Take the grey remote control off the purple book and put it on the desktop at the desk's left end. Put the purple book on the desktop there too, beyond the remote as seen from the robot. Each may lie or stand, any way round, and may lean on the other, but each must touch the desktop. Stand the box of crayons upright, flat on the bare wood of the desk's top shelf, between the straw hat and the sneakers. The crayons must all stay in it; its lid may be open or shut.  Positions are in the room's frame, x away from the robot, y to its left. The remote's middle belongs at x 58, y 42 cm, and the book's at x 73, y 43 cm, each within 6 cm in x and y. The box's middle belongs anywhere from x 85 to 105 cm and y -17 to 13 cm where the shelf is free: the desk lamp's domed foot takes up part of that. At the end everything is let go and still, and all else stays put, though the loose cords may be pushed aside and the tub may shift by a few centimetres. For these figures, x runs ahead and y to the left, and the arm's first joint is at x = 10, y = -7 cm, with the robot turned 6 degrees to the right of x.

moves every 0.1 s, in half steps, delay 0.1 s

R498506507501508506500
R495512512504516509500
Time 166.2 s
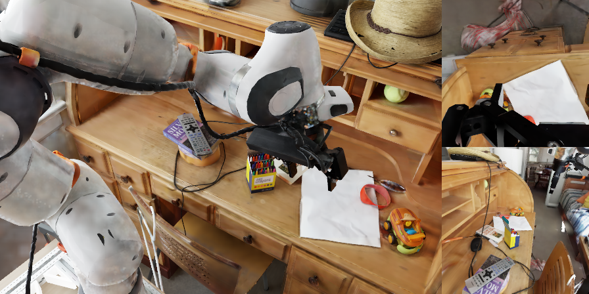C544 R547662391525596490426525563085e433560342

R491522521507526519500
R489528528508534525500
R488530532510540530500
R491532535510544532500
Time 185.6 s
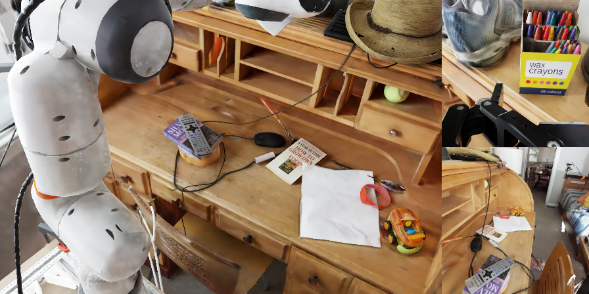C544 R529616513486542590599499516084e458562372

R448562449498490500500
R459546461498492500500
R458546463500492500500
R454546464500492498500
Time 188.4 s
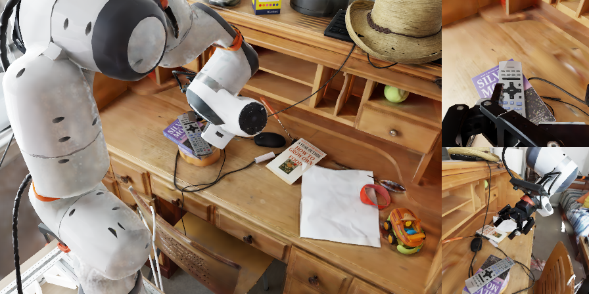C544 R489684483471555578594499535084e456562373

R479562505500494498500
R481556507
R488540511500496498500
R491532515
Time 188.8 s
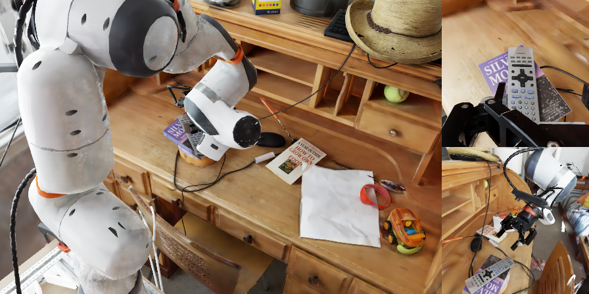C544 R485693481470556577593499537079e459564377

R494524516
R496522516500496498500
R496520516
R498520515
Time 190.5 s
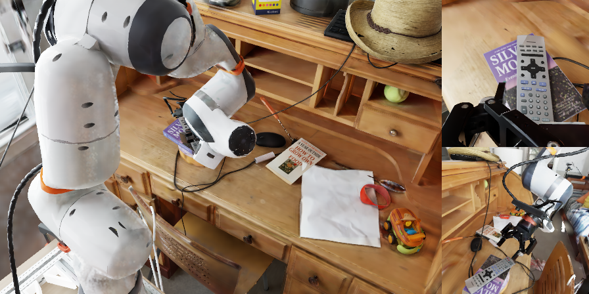C544 R482701481468557576592499539079e463566382

hold
hold
hold
hold
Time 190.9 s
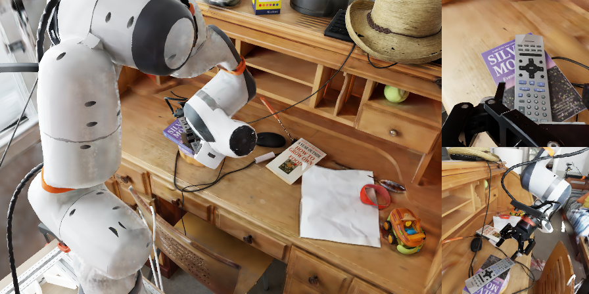C544 R483702482468557576592499539079e463567383

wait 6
R494506508
R488516519
R483532531
R479546538
R483558539
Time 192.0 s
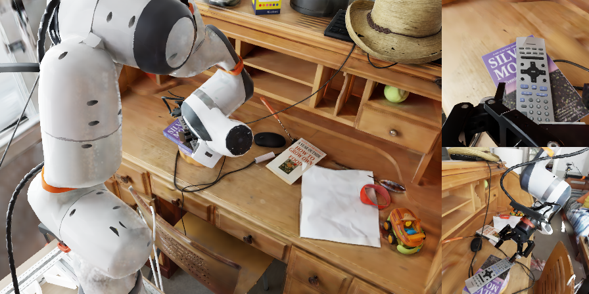C544 R481703484469557576592498539079e464568385

R489564536
R495564530
R500562525
R503554520
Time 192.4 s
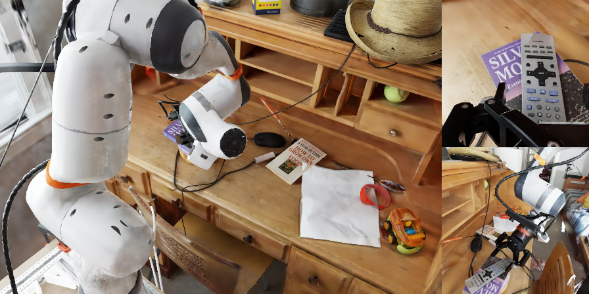C544 R478709488468557576592499539079e466571390

R503546518
R503532514
R503520512
R504512507500498500460
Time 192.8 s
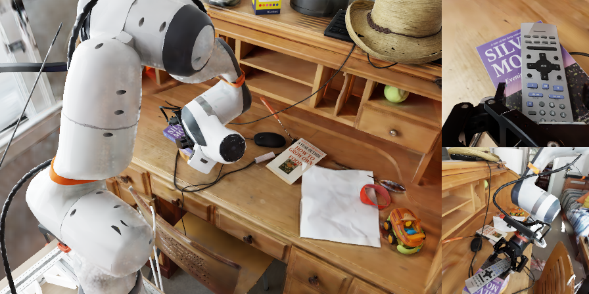C544 R477715490468557576592499539079e470575395

R503508505500498500460
R503506503500498500460
R502508500498498500460
R499510496498498500460
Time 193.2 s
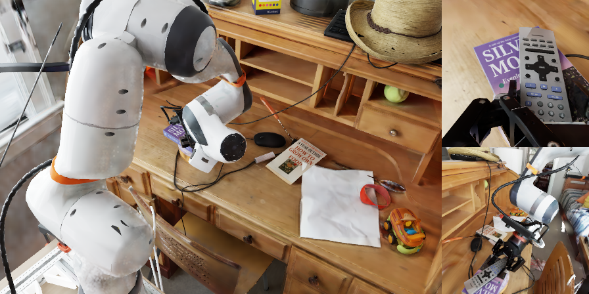C544 R478715491468556576592498539053e470576396

R498512492498498500460
R498512492498498500460
R498512492498498500460
R498512492
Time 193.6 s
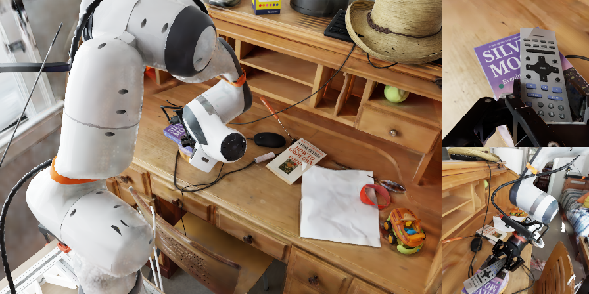C544 R478715491468556576592498540049e470576396

R498510492
R498510492
R498510492
R498498492
R498486492
R498470492
R500452492
R500440494
R501428496
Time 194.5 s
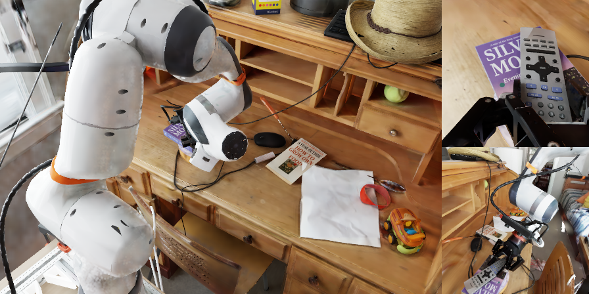C544 R478715491467557575591498541049e470575395

R499432496
R495440495
R492450494
R492456492
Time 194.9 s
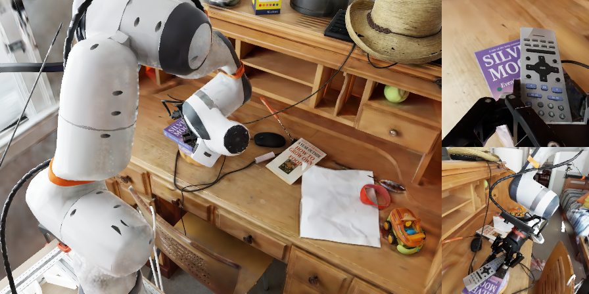C544 R479711491468558575591498541049e468574394

R492460494
R493460496
R495460497
R498466499
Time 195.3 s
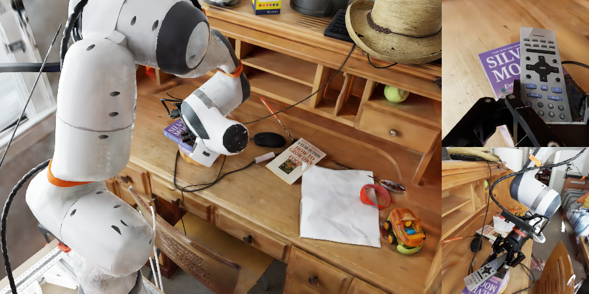C544 R478710491467558575591499541049e467573392

R500476500
R502488500
hold
R502506501
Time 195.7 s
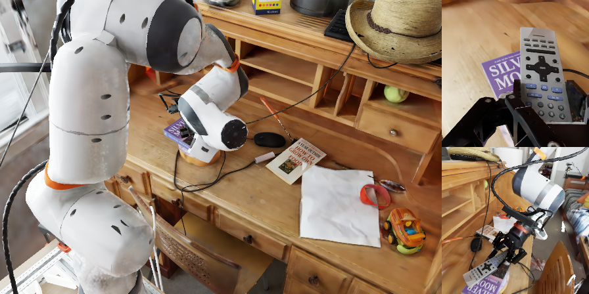C544 R478705490468557576592498540049e465570389

R502508501
R503506503
R503506503
R501506504
R501506504
R501506506
R501504506
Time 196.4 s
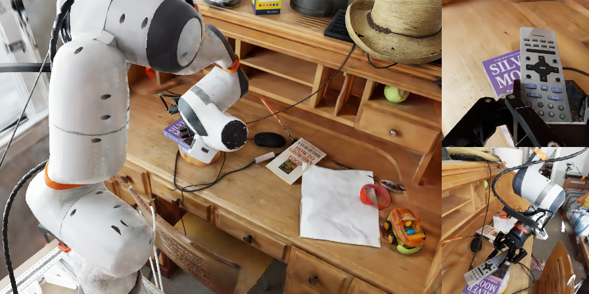C544 R478706490468557575592499540049e465570389

R502502508
R502500508
R501498506
hold
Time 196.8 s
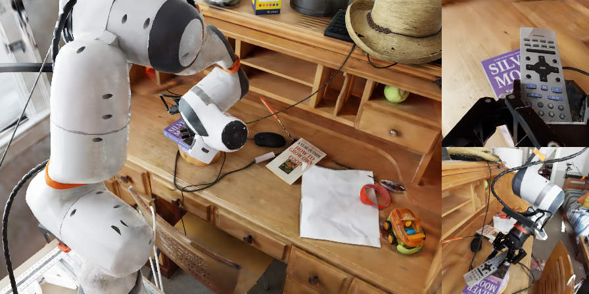C544 R478706490468557575592499540049e465571390

hold
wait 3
R473500509
R449500517498496500490
R425500528
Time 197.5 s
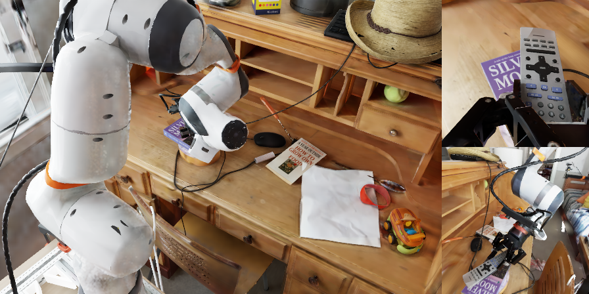C544 R477706491467557575591499541049e465571390

R413502533496496499490
R413506533495498497490
R416508534493498496490
R418510534493500496490
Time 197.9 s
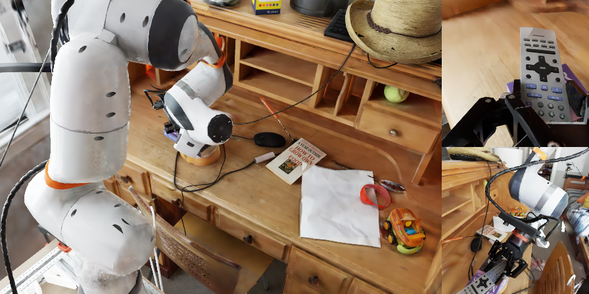C544 R463705495462556574589500545049e463571392

R418512536492500494490
R444512525495502495490
R442518525495502495490
R441524526495502495490
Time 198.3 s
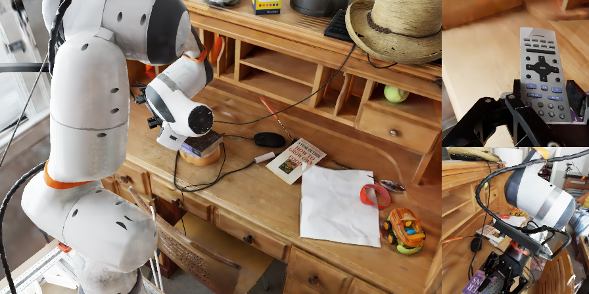C544 R451705500460557572588501548049e460572395

R429528531494500493490
R419538531492500494490
R415544532492500494490
R415550532493500496490
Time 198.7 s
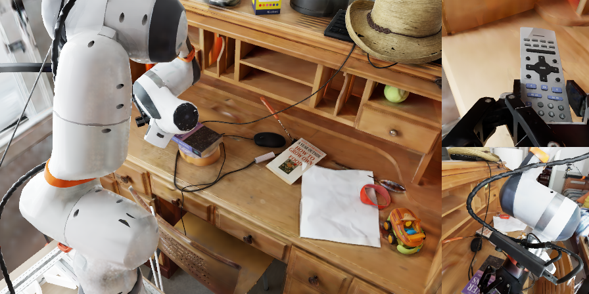C544 R440707504460557571587500549049e458574399

R444542523493502496490
R446546522492502494490
R444548523492502494490
R432552526492502494490
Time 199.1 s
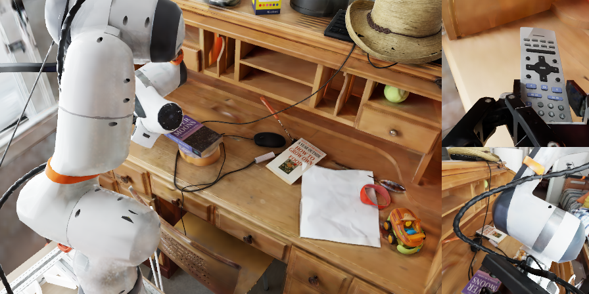C544 R429712508458558570586500551049e456578405

R445544518492502494490
R439546520492500494490
R437550520492500494490
R432552524492500494490
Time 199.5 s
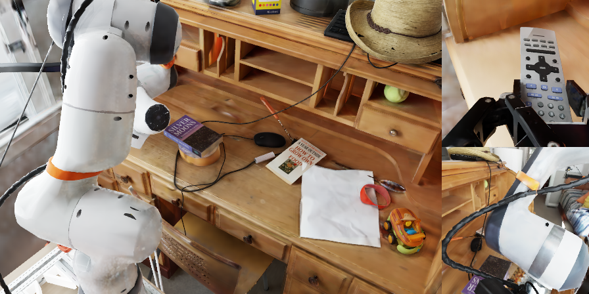C544 R420717512457558569585501552049e454583411

R446546516490502494490
R452548514490502494490
R462548512492502494490
R468546510492502494490
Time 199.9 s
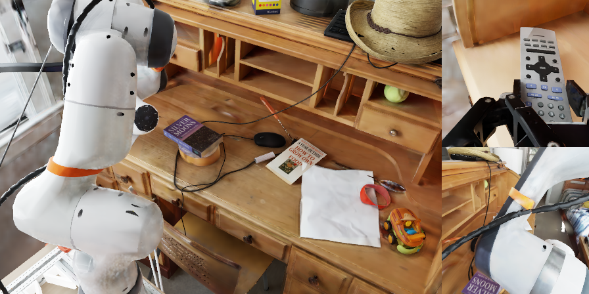C544 R410722515456559568585501553049e451588416

R471546507492502492490
R476542504492502492490
R482538501492502492490
R485534498492502494490
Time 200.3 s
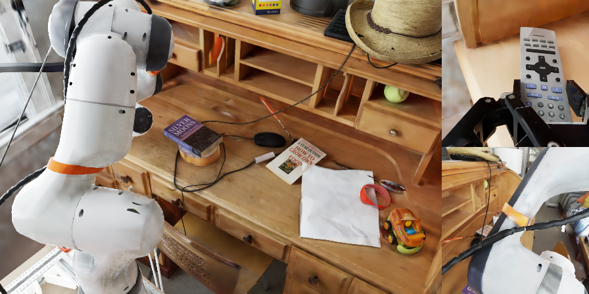C544 R406725517456559567584501554049e449592419

R489532497494504493490
R491532496494504493490
R490532494494504493490
R490530494494502493490
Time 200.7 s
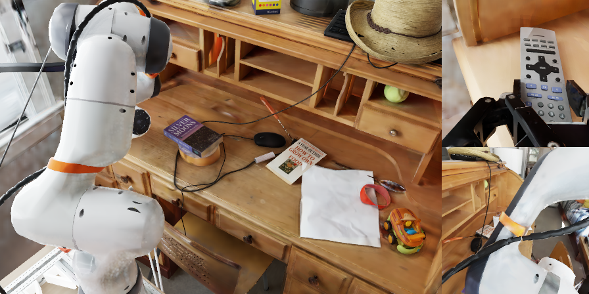C544 R404729519456559567584501554049e448595421

R492524492494502493490
R496518491494502493490
R498514490494502493490
R498512490495502495490
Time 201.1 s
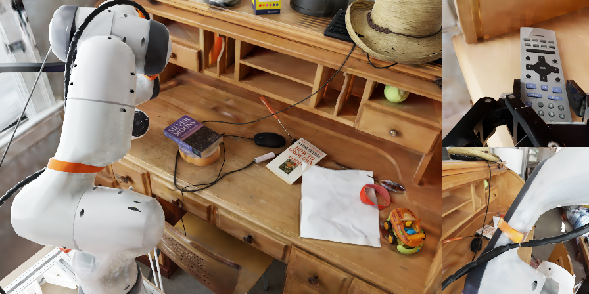C544 R403730519456560567584501554049e448596422

R498512490495502495490
R498512490495502495490
R498508492495502495490
R499504496
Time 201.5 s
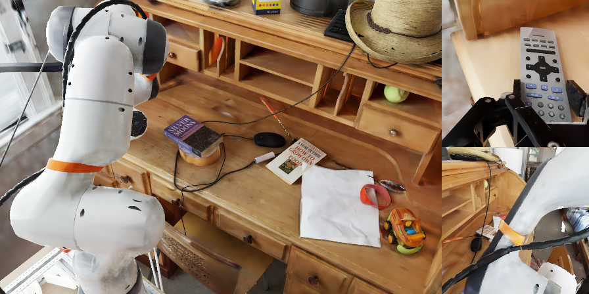C544 R403732518458562566585501553049e446596422

hold
hold
R504500501
hold
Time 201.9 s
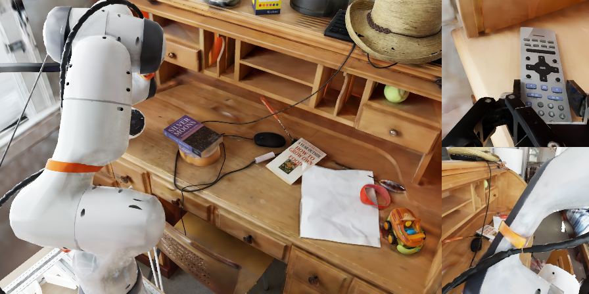C544 R403732518459563566585500553049e445596422

hold
R500500500500500502517
R500500500500500502517
R500500500500500502517
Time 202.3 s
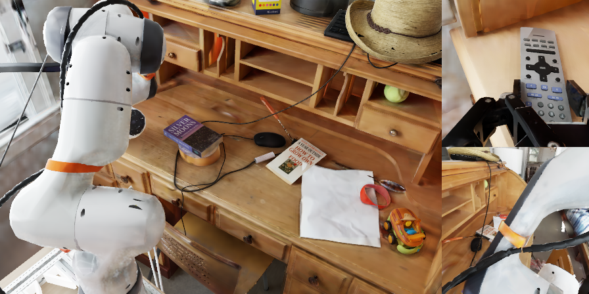C544 R403732518459563566585500553052e445596422

R500500500500500502511
hold
hold
hold
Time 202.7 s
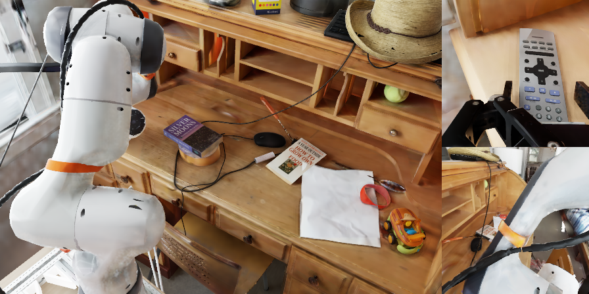C544 R403732518459563566585500553066e445596422

hold
R495500497
R497500497
hold
hold
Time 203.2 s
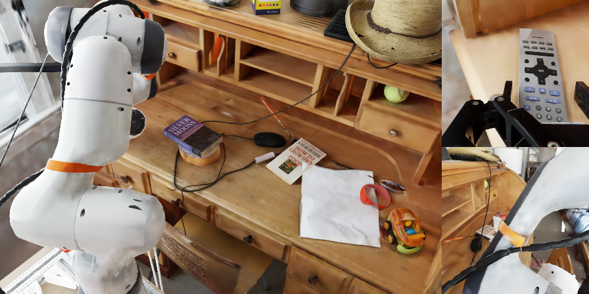C544 R403732518459563566585501552066e445596422

hold
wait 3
R504482491
R510464483
R520446474500506508500
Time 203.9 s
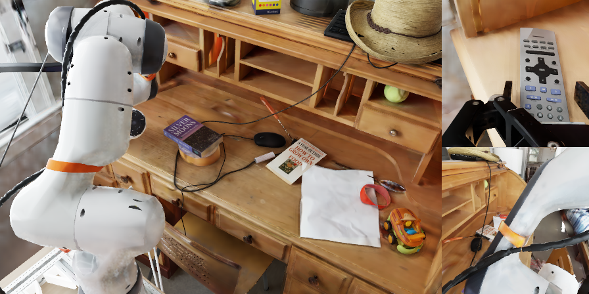C544 R403732517458563566585501553066e446596422

R531430467500510515500
R540432463498518523500
R545438459496524532500
R545450459495528538500
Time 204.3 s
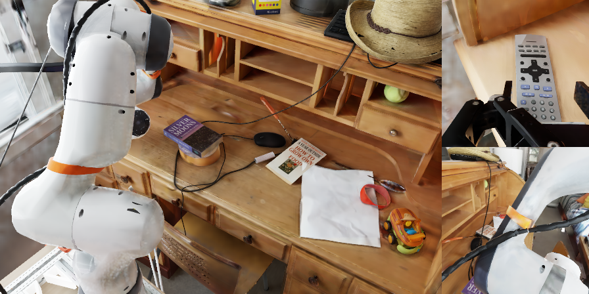C544 R407726515457560568587508548066e450591418

R545460459494530541500
R544466462494530543500
R542466464495532545500
R543464466495532545500
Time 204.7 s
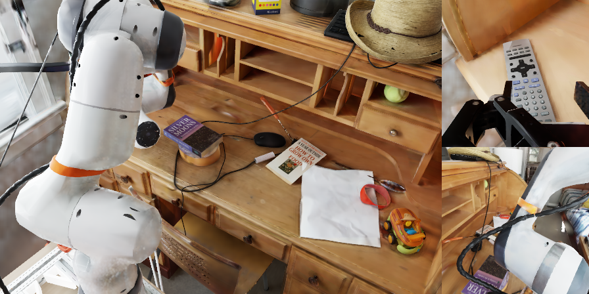C544 R414722510457552573590527534066e456587414

R543464466493532545500
R545462468493532545500
R546462470495534545500
R546464472494534543500
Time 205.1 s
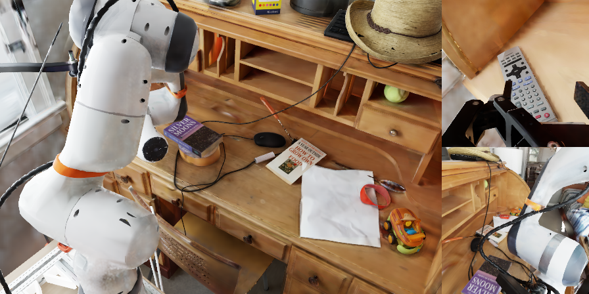C544 R420720506457544579585548519066e462585411

R548466471494534543500
R550470471493534543500
R553472472493536545500
R553476474493536545500
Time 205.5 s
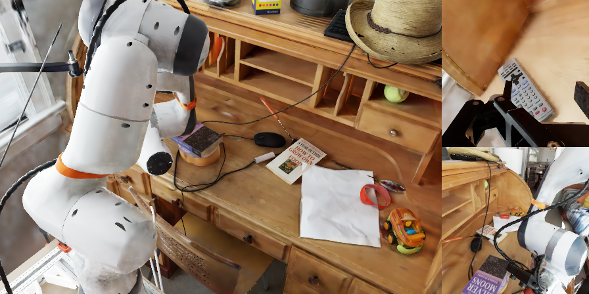C544 R426717501461537584574567505066e467584408

R553480474495536545500
R555484473494536543500
R556488475493536543500
R556490475493536545495
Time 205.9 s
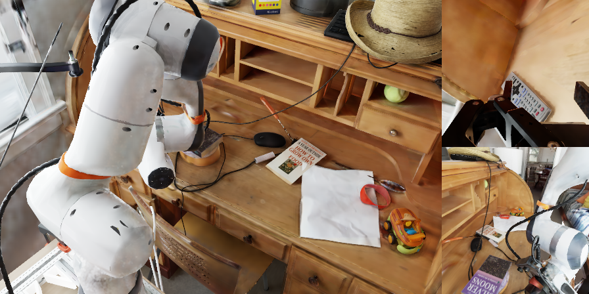C544 R433716497467531589557582492066e472584405

R554492478493534545495
R554494478495534545495
R553496480494534543500
R542498485496526532500
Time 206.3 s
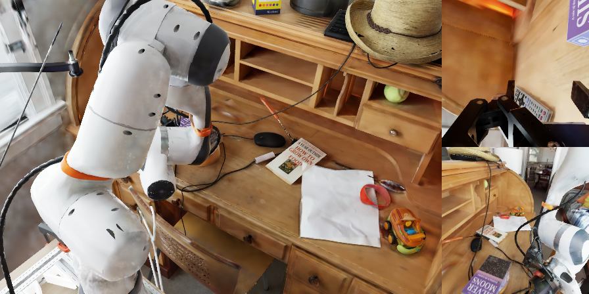C544 R440715493474527593535592483061e476584403

R534500489495524528500
R531500492496522524500
R530500494495520522500e528506487
R528500495497518519500e529508486
